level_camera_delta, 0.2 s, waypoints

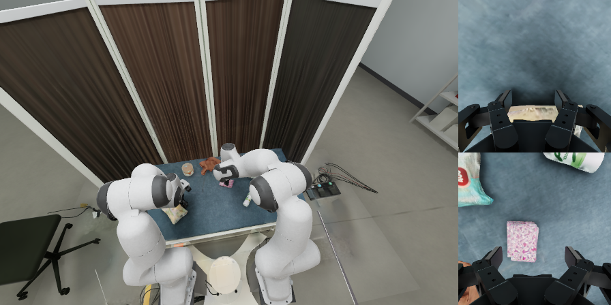R -15 1036 643, -1 100 0, -21 0 -98, 85. L -334 1129 507, -2 100 -1, 80 1 -60, 60. Camera 1151, -1 76 65, 100 1 0

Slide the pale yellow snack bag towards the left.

R479552528500505499500 L477493466501500499501
